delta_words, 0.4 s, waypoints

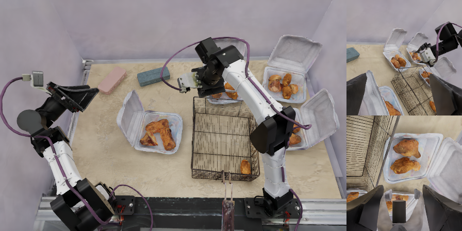R 112 763 574, -16 94 31, -25 -34 91, 57. L -301 609 457, 61 -13 78, 60 -57 -56, 87. Camera 986, -5 87 50, 100 5 0

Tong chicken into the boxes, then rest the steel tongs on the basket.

R left 9 down 62 near 38 tipnear 6 ccw 10 tipright 23 close 3 L tipaway 0 open 1
